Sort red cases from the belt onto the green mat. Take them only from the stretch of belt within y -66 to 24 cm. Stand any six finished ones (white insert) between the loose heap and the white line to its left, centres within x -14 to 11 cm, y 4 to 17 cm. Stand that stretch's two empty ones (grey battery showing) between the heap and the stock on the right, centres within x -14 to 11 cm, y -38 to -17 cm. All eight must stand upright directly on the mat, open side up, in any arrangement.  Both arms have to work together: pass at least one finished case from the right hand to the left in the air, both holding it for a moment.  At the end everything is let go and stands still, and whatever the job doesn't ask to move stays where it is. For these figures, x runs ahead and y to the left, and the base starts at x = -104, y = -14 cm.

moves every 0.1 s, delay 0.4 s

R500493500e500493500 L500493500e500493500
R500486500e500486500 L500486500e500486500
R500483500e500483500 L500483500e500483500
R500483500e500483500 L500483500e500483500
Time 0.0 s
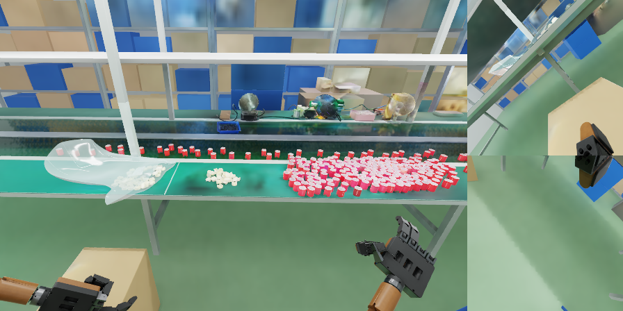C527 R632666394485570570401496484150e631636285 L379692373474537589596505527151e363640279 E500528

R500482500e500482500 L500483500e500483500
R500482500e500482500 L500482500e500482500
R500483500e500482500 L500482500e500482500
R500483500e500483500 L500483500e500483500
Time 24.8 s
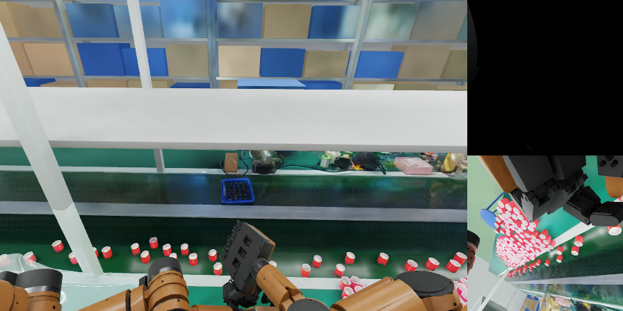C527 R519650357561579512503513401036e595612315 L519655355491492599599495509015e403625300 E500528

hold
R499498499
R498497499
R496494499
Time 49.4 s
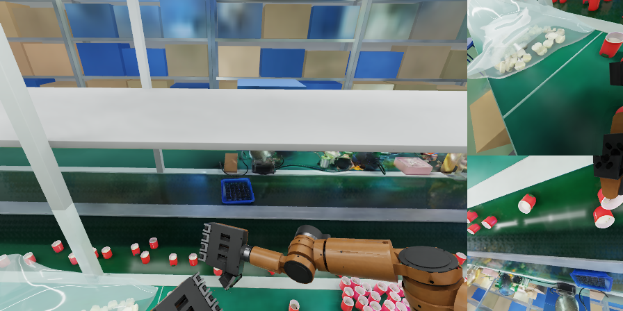C527 R495672390534577554560527424048e600604324 L470679334462592511505490599011e377638274 E500528

R500502499500500500479
R500500500500500500483
R500499500500500499486
hold
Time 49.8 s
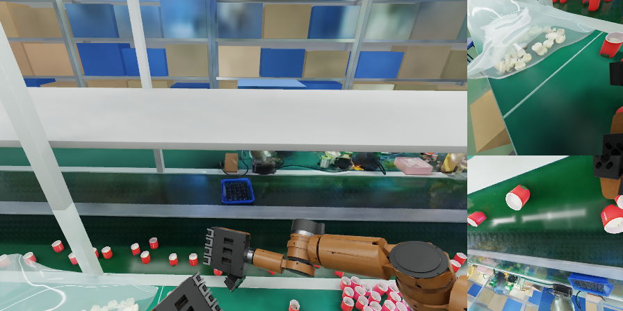C527 R496679394534575557563527427031e594602324 L470679334462592511505490599011e377638274 E500528

Le500499506
R500487500 L500499500500500500524e500499506
R500475500 L500499499500500500524
R512470492500504501500 L500500498500500500520
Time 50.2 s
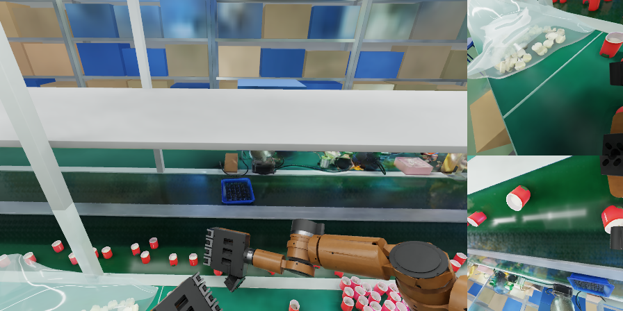C527 R497679394534575556563526427011e595602324 L470679334462592511505490599011e377638274 E500528

R524468484500508501500 L500499498500500500514
R541480473498510505500e527595401 L500489499
R538487479497510502500e496583391 L500489500
R566496482497517500500e494575380 L500484499
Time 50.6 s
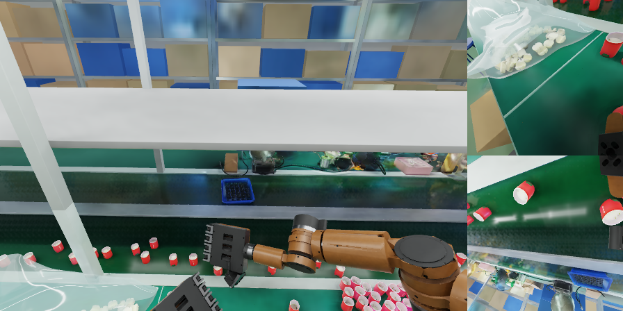C527 R497672393535574558563527427011e599602325 L469679334462592511505490599039e377638275 E500528

R590516475496522498500e506568380 L498471509
R611527476496524498500e520545384 L499465518
R586522487496521496500e516511422 L500479511e501482503
R542508480497509500500 L498492526
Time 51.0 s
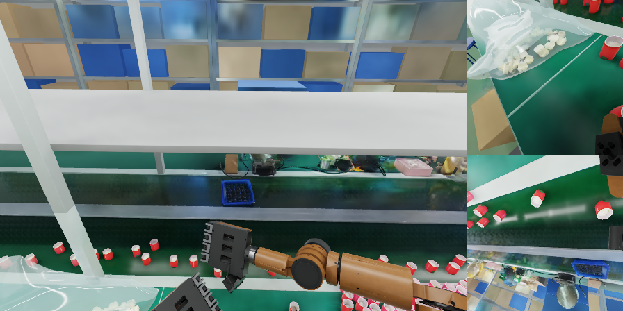C527 R498661383533574559560531426011e608620309 L470677334462592511505490599048e378636275 E500528

R522496486500505500500 L496497524
R504501495499505498500e502471495 L499499507e497470500
R521497485500506500500e510468478 L497497525e498465508
R521497485499505500500e510468479 L497496524e499465509
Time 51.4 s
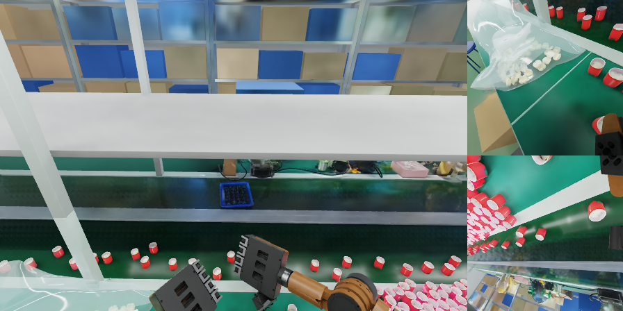C527 R528672372546575547542529414011e612638275 L468673341462592510504490599048e377637276 E500528

R505499494498504497500e501471498 L498496507e500471500
R522497486500505500500e510481479 L497499524e501479509
R522498486500504501500 L496499524
R505502494 L498497508
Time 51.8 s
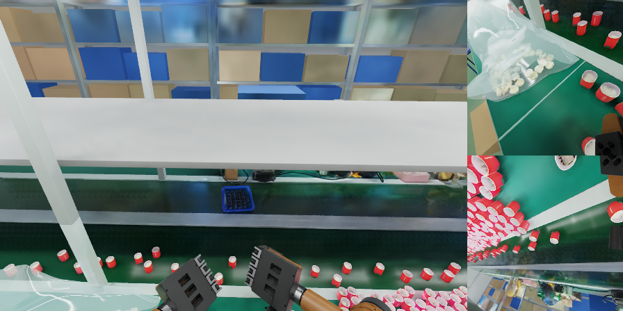C527 R539675365549576543534528410011e618635262 L472675347463592511506490599048e379632279 E500528

hold
hold
hold
hold
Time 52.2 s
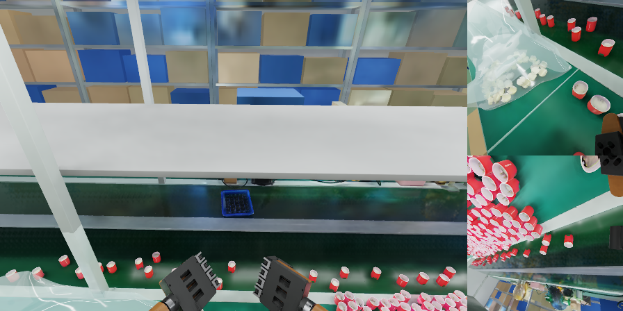C527 R539690366551576540531528409011e616643262 L465690358462592511505490599048e374640285 E500528

hold
hold
hold
R508498497 L499501511
R517497494 L498502523
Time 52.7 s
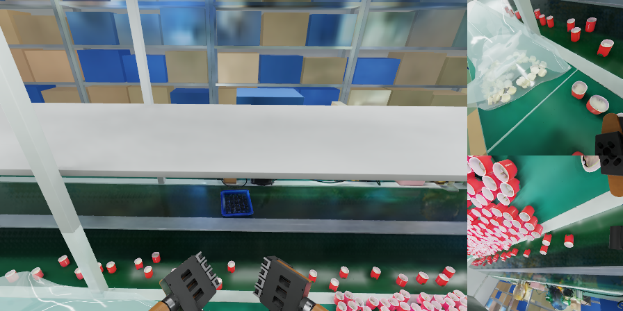C527 R539690366551576541531528409011e618643261 L465690358462592511505490599048e374640286 E500528

R529499489500499499500 L496501538
R538500486500497499500 L495502549
R540504486500496498500 L494501551e508493520
R539506486500496497500 L494501549e510493518
R527514490500496498500 L496501536
R516523494500497499500 L497499526
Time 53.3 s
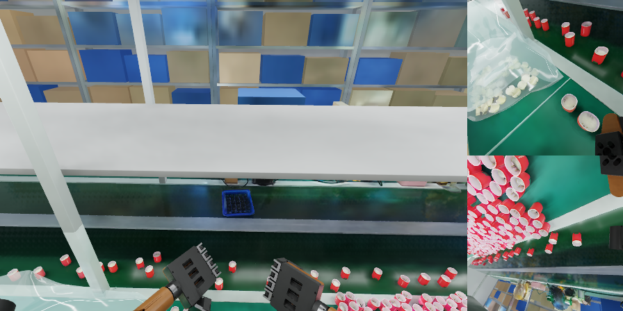C527 R548689362550576541532528410011e627643260 L464691370462592510505491599048e375638292 E500528

R508523497 L499499513
R502519500 L499499503
R500513500e503498512
R500509500e503498511
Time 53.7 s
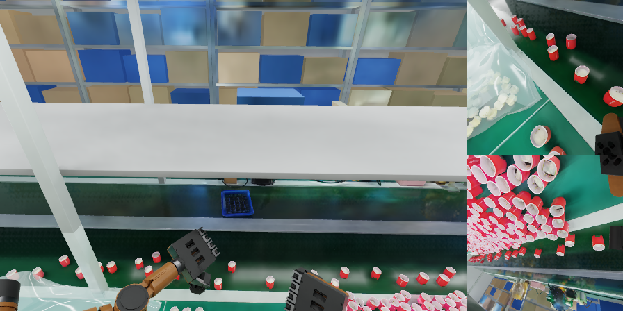C527 R562693357549575544538527411011e646639262 L462692388462592511505491599048e378635300 E500528

R500506499
hold
hold
hold
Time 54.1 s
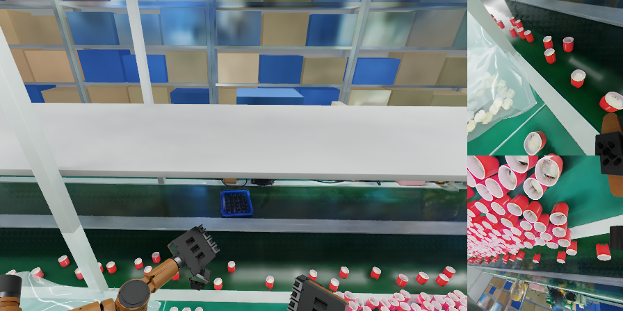C527 R563701357549575544538527412011e649638267 L461692390462592511504490599048e378634302 E500528

R501500499500500500524 L495504510
R501500499500500500524 L490509519500501501500
R501500499500500500521 L490515517
R501499498500500500514 L493521512
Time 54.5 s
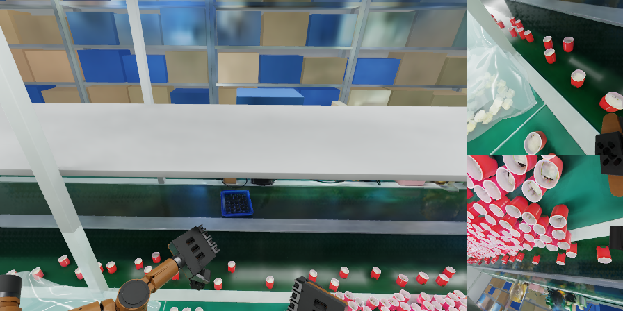C527 R563702357549575544539527412011e649638268 L461692390462592511505490599048e378634302 E500528

R500490499 L495519507
R500480500 L498516503
R504470500 L500512501
R507462501 L500507501
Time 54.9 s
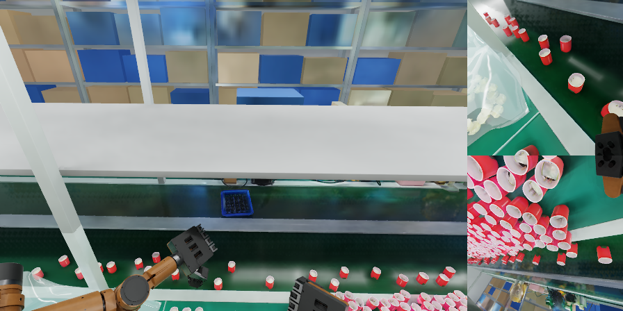C527 R563702357549575544539527412048e649638267 L458700396463592510505491599048e378631308 E500528

R523466505 L500504500500500500479
R539473508 L500501500500500500479
R541481509 L500499500500500500484
R537486508 L500499500501500500486
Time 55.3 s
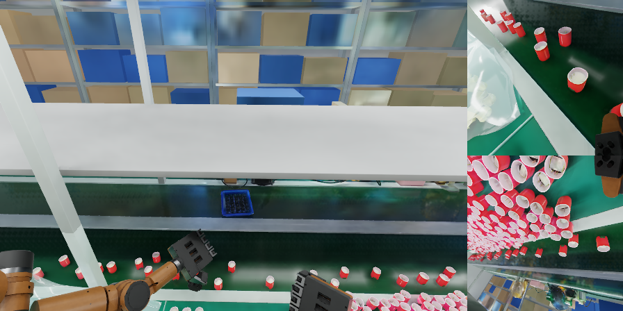C527 R564691357549575545539527412047e651637263 L458705397462592511505490599048e379628312 E500528

R528490506 L500499500
R520493504
R510496502 L500488500
R503499500 L500476500
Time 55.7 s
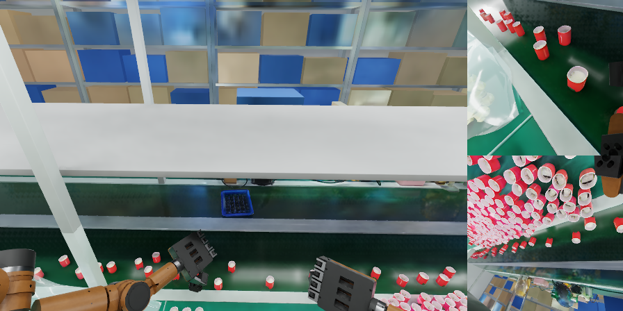C527 R579680360549575544538527412047e663632263 L458705397462592511505490599012e380628312 E500528

L500472486
L500471474499498499500
L500486480498498498500e506518463
L500497466498498498500e502516461
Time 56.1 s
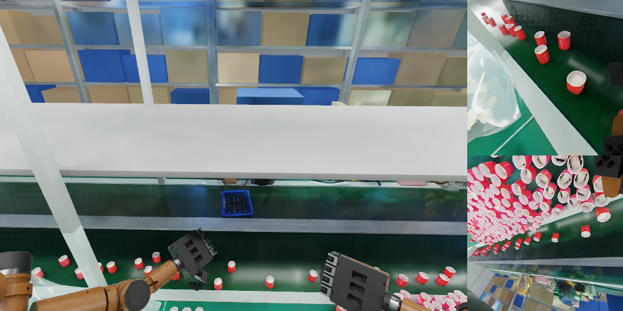C527 R586678362549575544539527412047e671626267 L458700397461591512506489599011e378630308 E500528

L497497448500497499500
L499500441499497499500
L497501441
L498501440499498499500e496506449
